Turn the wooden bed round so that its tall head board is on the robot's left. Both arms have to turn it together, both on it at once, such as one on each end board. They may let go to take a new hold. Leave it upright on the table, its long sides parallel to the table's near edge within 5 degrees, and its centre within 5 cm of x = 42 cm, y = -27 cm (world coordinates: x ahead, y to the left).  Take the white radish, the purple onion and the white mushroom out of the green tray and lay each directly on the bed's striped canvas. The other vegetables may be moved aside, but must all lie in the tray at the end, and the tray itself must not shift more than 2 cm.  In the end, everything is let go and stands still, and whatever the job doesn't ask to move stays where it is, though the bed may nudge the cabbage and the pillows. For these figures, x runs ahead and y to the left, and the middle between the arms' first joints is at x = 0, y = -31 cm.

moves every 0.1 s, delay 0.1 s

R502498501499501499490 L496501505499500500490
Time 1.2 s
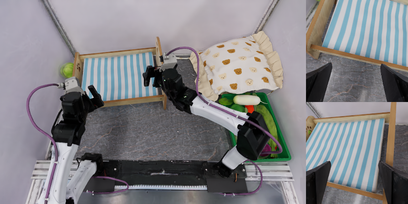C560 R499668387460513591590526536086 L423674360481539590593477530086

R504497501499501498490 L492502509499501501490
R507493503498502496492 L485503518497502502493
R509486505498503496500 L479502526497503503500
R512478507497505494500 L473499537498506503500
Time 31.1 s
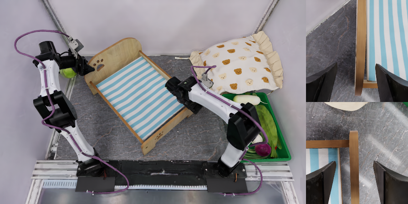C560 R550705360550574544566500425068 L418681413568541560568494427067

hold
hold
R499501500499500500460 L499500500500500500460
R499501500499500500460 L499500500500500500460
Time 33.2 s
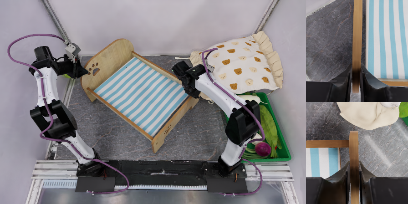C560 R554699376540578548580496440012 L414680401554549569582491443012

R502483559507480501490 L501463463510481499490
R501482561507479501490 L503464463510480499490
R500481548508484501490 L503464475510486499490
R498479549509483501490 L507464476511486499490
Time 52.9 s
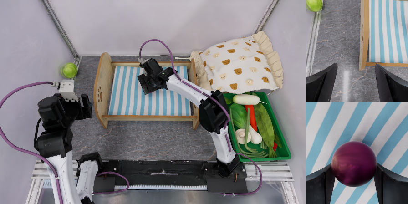C560 R492709394462577552585507552063 L423662347499541591600496502066

R502495515509506497490
R502495514508506497490
R502495514508506497490
R503494514508506497490
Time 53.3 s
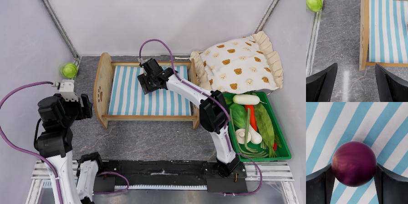C560 R491709394462576553585507552063 L423662347499541591600496502066

R503495513508506497490
R504495512507505497490
R505495510505505497490
R505495507503504498490
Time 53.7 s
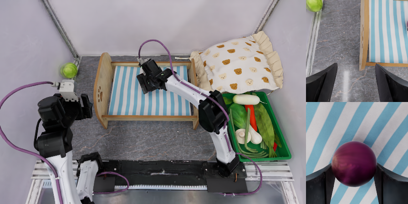C560 R491709396465574557587503549063 L423662347499541591600496502066

R504495505502502499490
R502495503
R501495502
R500495501
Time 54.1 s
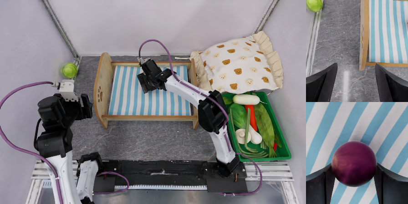C560 R492709397468574559588500547063 L423662347499541591600496502066

R500496500
R500498500
hold
hold
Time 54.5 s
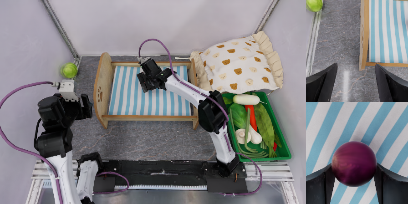C560 R492708398467573560588501547063 L423662347499541591600496502066

hold
R500501498
R500501498
R500500498499500500522
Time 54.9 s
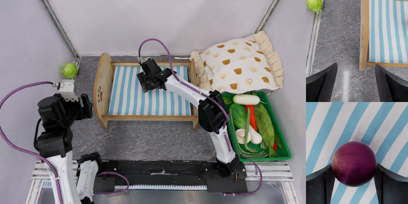C560 R492708397467573560588501547063 L423662347499541591600496502066

R500499498499500500522
R500494497500500500519
R501489496500501500500
R505479492500503500500
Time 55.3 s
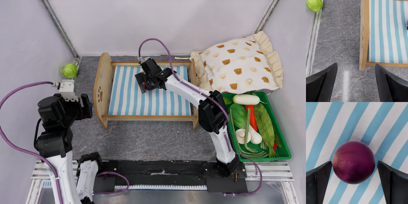C560 R492707397468573560588500547083 L423662347499541591600496502066

R508468489500504501500
R519458482501506501500
R529449476502507501500
R545447472504517503500
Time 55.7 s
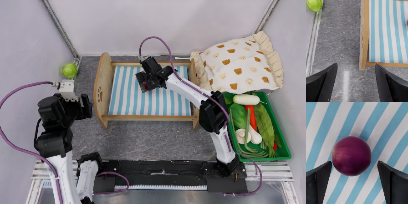C560 R495702394469575559589501545083 L423662347499541591600496502066

R556453470505527503500
R571471468504534502500
R579485470503537501500
R586494469502538501500
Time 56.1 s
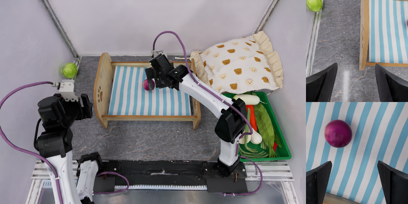C560 R511688384481571568597504524083 L423662347499541591600496502066

R589492470503538501500
R592489472505539502500
R592488471505539501500
R591494467505540501500
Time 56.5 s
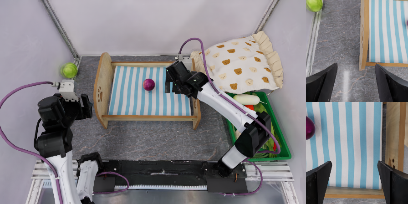C560 R536684373502568573599507491083 L423662347499541591600496502066

R590499464503540500500
R589510458502541500500
R587515454502542499500
R583523449502542499500
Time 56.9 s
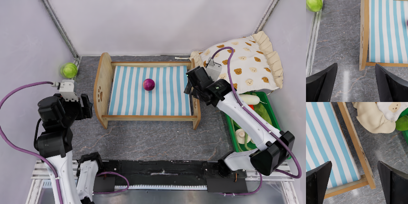C560 R559682361525567570589513456083 L423662347499541591600496502066

R580528446502543499500
R578531445502544499500
R577532444502544498500
R570530448502544498500
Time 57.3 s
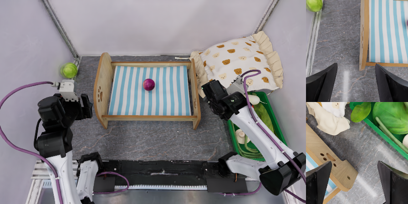C560 R579690345548567557564518425083 L423662347499541591600496502066

R563529451502543498500
R557528454501536497500
R555530455500528496500
R548529459499522495500
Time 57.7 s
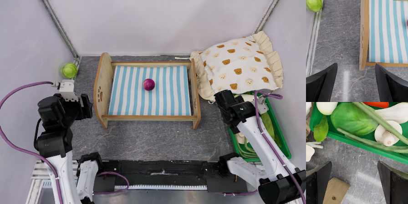C560 R595698331564568537531521407083 L423662347499541591600496502066

R541526465499518496500
R528522477498512496500
R522521483496508496500
R513516489495503497500
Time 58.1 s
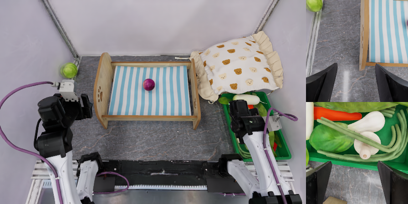C560 R604702322570566527513526404083 L423662347499541591600496502066

R507512492495501497500
R504510493495500498500
R502510493495499498500
R503510492495500498500
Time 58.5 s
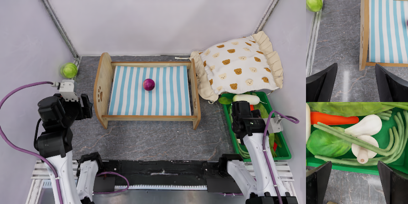C560 R605703322571565527512526404083 L423662347499541591600496502066

R503510492495500498500
R503509493495500498500
R502505495497500498500
R502502497
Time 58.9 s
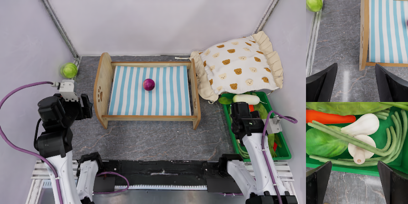C560 R605705321571566525513523403083 L423662347499541591600496502066

R502500498
R503499498
R503498499
R502499499
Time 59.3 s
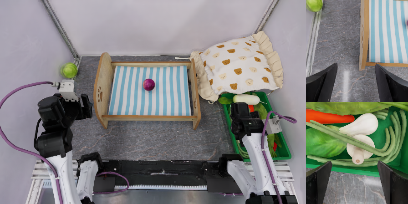C560 R605705320571566525513522403083 L423662347499541591600496502066

R501499499
hold
hold
hold
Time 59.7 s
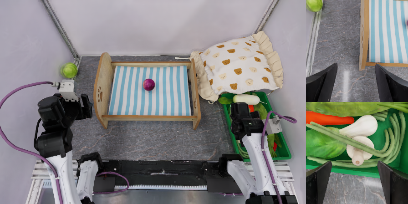C560 R606705320572565524513522403083 L423662347499541591600496502066

hold
R497504501496498507483
R493508504492497513483
R495513508489498518487
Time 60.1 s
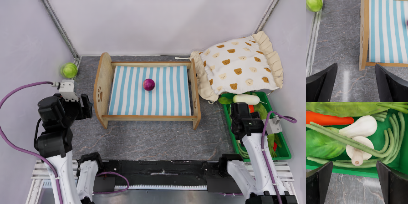C560 R607706319571567521511519402067 L423662347499541591600496502066

R495516515489499522500
R496516518496499516500
R497517519503499509500
R495516517506497505500
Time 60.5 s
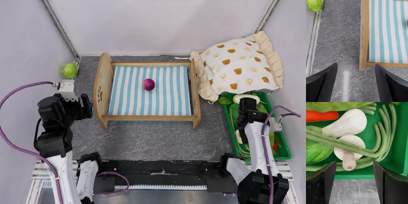C560 R608712319562578507504506400066 L423662347499541591600496502066

R494519512505497504500
R494518509504497504500
R494516508503497504500
R494513507503498504500
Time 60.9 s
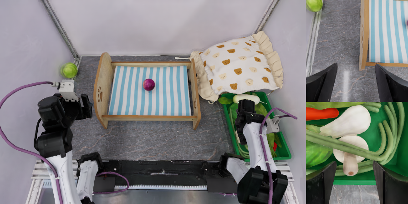C560 R608718319562578508505506400066 L423662347499541591600496502066

R494510507503498504500
R494507507503498504500
R494505507503498504500
R494503508503498504500
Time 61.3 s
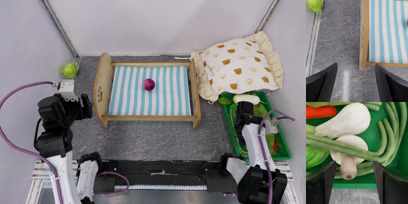C560 R608720319562578508505506400066 L423662347499541591600496502066

R494502507502498504500
R494502507502498504500
R494502507502498504500
R494502506502498504500
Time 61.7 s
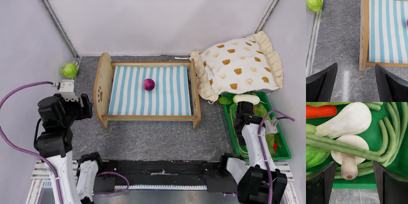C560 R607720320561579509505507400066 L423662347499541591600496502066

R496501505502498503500
R497500503
hold
hold
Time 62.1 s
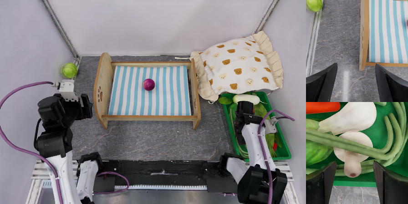C560 R606721321558581511506509401066 L423662347499541591600496502066

hold
hold
R501499500500500499460
R501499500500500499460
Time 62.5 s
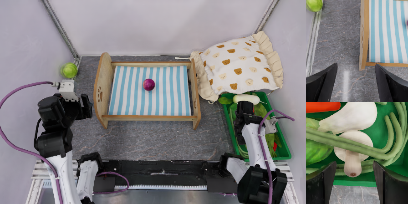C560 R606721321558581511507509401054 L423662347499541591600496502066

R501499500500500499460
R501499500500500499471
R501499500500501499473
R501499500500500499473
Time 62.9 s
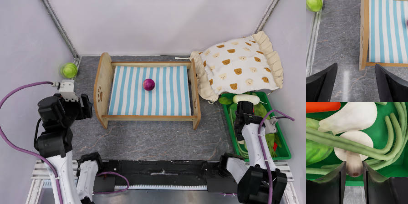C560 R606721321558581511507509401027 L423662347499541591600496502066

R501499500500501499473
R504494500
R507488500
R509480500500501500490
R509472500500500501490
R508473501500500509490
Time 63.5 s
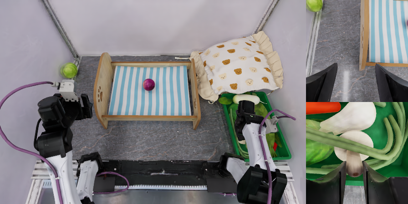C560 R608718321559580511506509401027 L423662347499541591600496502066

R505479500500499517490
R502487499499498525490
R498493500499496529490
R494495502500494532490
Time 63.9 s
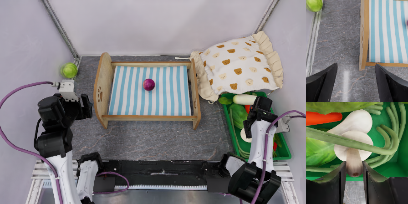C560 R612712320546588509499511401027 L423662347499541591600496502066

R492496504502493533490
R492495505503493534490
R492492506505494533490
R491492506506494533490
